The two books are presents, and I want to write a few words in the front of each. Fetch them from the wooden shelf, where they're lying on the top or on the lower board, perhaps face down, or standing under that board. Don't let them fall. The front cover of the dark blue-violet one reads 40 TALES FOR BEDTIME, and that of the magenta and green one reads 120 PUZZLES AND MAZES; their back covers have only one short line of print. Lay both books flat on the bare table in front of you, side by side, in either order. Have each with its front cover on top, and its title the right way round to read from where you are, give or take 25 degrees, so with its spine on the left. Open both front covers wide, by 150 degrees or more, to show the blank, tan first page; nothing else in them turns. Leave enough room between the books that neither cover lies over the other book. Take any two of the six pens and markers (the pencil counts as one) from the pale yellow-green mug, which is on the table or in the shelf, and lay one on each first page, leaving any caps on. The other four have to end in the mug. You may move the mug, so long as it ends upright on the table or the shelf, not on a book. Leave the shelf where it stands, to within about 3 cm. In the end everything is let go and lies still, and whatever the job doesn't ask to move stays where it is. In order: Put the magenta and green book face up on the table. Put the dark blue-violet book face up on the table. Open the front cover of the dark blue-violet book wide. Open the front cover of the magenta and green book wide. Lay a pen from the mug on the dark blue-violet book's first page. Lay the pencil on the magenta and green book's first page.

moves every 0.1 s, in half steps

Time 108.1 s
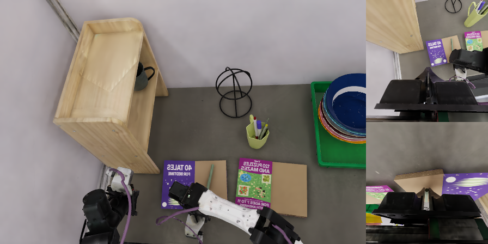C560 R477783314503600508403501523009 L426723310520555581597500476000

R506510494
R506508494
R504504495
R503500497
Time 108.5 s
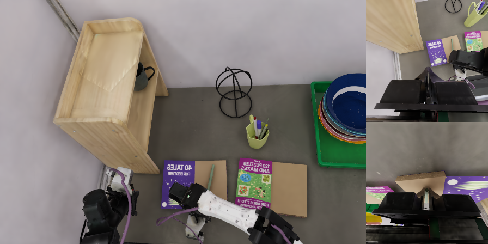C560 R478784313505600507403503523009 L426723310520555581597500476000

hold
hold
hold
hold
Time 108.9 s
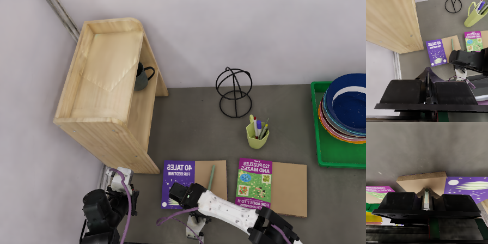C560 R478784313505600507403504523009 L426723310520555581597500476000

hold
R498500501499500502514
R498500501499500502507
R498500501501500502506
R497494510
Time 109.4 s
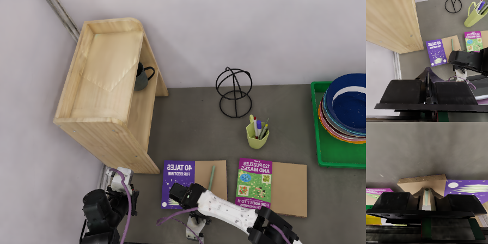C560 R478785312505600504403504523017 L426723310520555581597500476000

R498492512508500502500
R498492512508500502500
R498492512506500502500
R499476510506500500500
R500460506
R498440506
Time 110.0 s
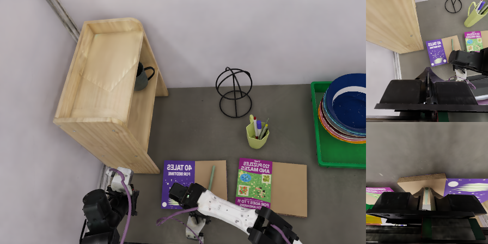C560 R478784312505600505403504523016 L426723310520555581597500476000

R497422503
R510406507504512507500
R527396508505524510500
R549408519508546521500
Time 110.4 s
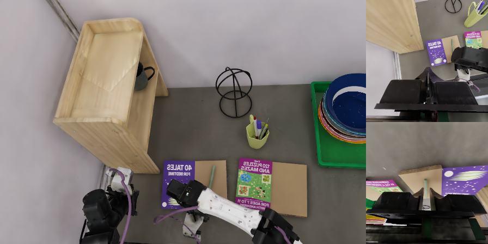C560 R478776313503600506404501528016 L426723310520555581597500476000

R560406531513562533500
R568416544514576542500
R558426556516580551500
R545440558517582555500
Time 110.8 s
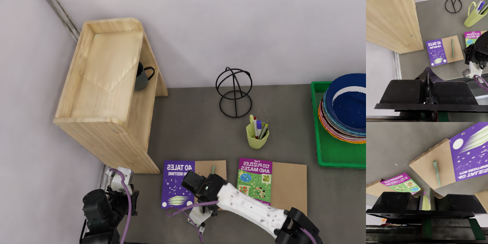C560 R491767317494599512419488558016 L426723310520555581597500476000

R540450554514580557500
R536448553513580559500
R533444556514578563500
R535440557514578565500
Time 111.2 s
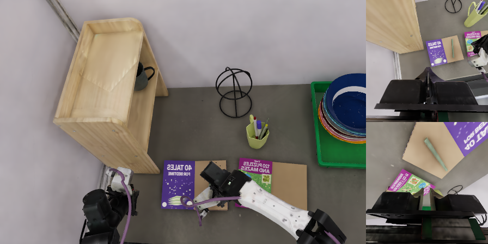C560 R500765323481596522451471582016 L426723310520555581597500476000

R534438559513576567500
R534436559512576569500
R534436561512574571500
R536438559513572573500
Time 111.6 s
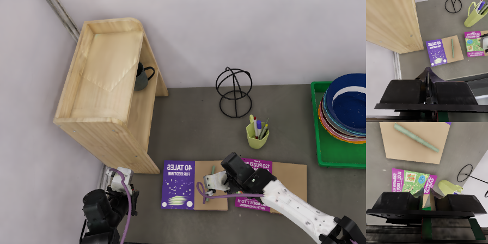C560 R509761329469588535493461592016 L426723310520555581597500476000

R536436561513570575500
R538434562514568577500
R536428566516566578500
R538426566515562580500
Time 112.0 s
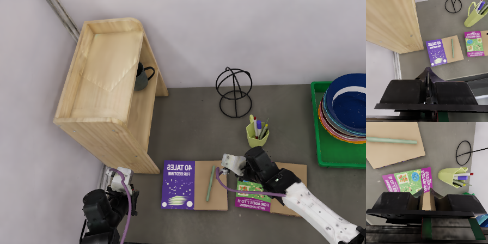C560 R519757336461577550536463586016 L426723310520555581597500476000

R538422566517560582500
R542420569518556585500
R544418568520554586500
R543416570522550586500
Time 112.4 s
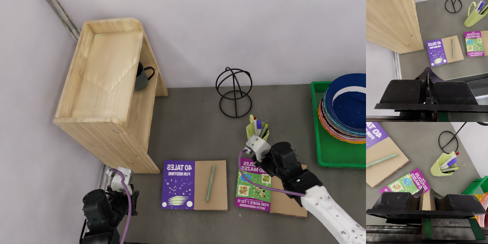C560 R527754343457565563568477570016 L426723310520555581597500476000

R545412570523548589500
R547406571527544590500
R552402570528540592500
R547400565530532585500
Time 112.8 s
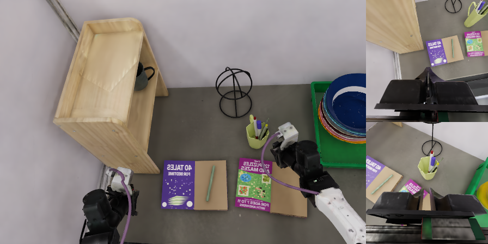C560 R538750352457547577588504547016 L426723310520555581597500476000

R539400558533526577500
R515412540531514556500
R498430527525504535500
R489446515519498519500
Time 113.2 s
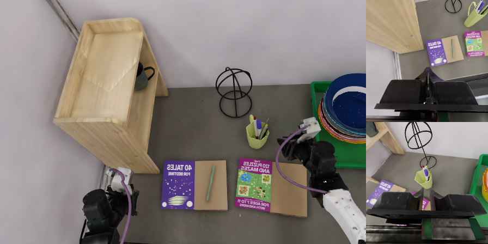C560 R544742359458528586590527535016 L426723310520555581597500476000

R490458512515496511500
R495466511515498507500
R496468511515498505500
R497470510513498504500
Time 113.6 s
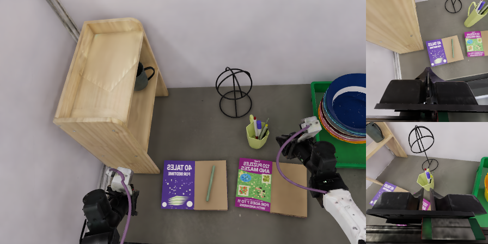C560 R543739359456524587588529537016 L426723310520555581597500476000

R498480508510498501500
R499488504506500500500
R499496502
hold
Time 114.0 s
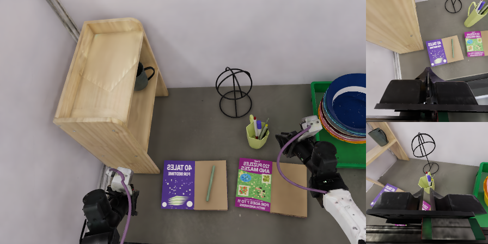C560 R543736360455520587588528539016 L426723310520555581597500476000

R504504501
R504506499
R502506499
R502506499
R502506499
R502506499
R501506498
R501506498
R500510519495500503500
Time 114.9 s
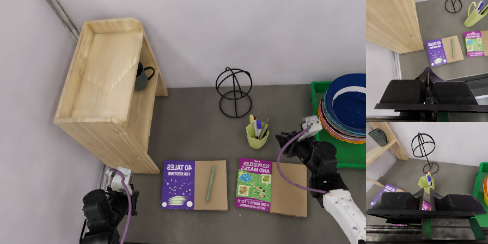C560 R543737360455520587588528538016 L426723310520555581597500476000

R498514539493502504500
R494518567489502507500
R492508587491502510500
R493488569495502509500
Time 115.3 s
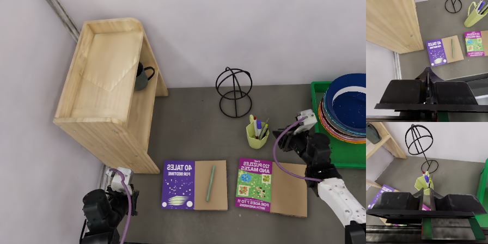C560 R542743368456525586588532536016 L426723310520555581597500476000

R495488570495504511500
R496492574492504512500
R497490566495504511500
R497500566493504510500
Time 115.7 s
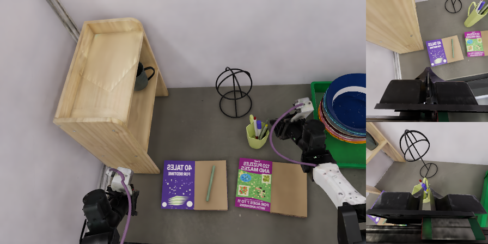C560 R541744378456526586587536533016 L426723310520555581597500476000

R497504558491504510500
R497492558493504508500
R495498542496504507500
R495508524496502505500
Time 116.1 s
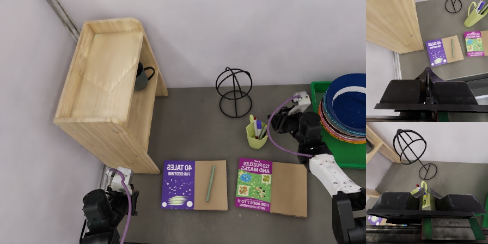C560 R540747385456528585586540531016 L426723310520555581597500476000

R492512512
R489512507
R491502508
R492498506505502504500
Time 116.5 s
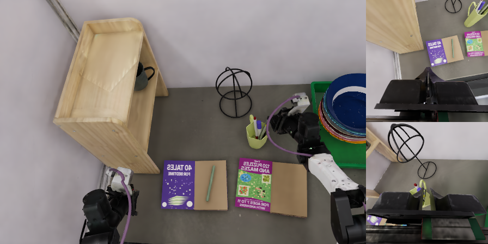C560 R540749385457530585587540530016 L426723310520555581597500476000

R489504501
R488510498
R484514497
R482512499
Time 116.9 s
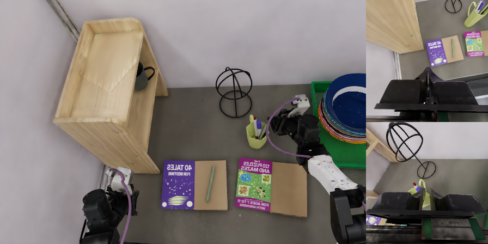C560 R540751385458529586587540529016 L426723310520555581597500476000

R482510499
R484508499
R487502502
R489498503
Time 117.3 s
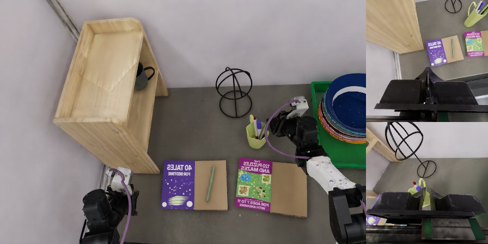C560 R540753384458529586587540529016 L426723310520555581597500476000

R489498503
R489498503
R489498503
R489500501
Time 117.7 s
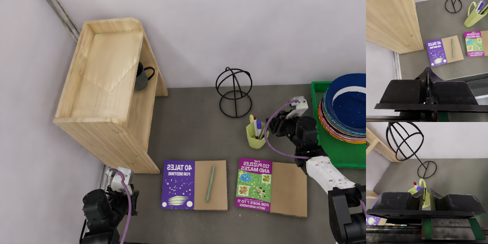C560 R539752385458528586587541529016 L426723310520555581597500476000

R491498501
R496498501
hold
hold
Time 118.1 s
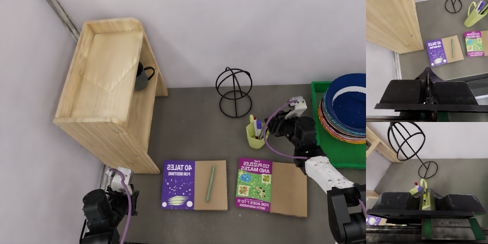C560 R538752385457528586586541530016 L426723310520555581597500476000

hold
hold
R502500501500500500483
R502500501500500500483
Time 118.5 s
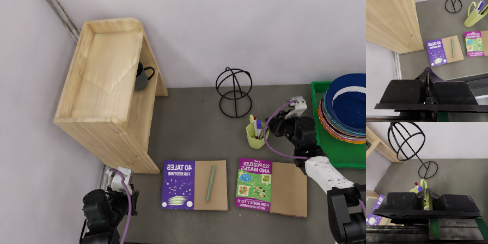C560 R538752385457528586586541530007 L426723310520555581597500476000

R502500501500500500491
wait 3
R507488504
R510474509
R518454516
R523432522
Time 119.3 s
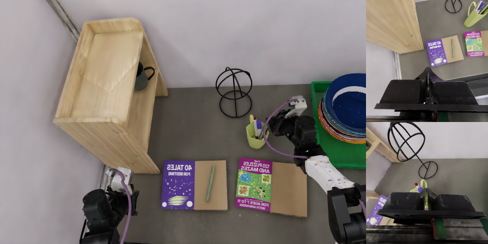C560 R538751385457528586586542529004 L426723310520555581597500476000

R529412528
R534402527
R533400523
R530402518
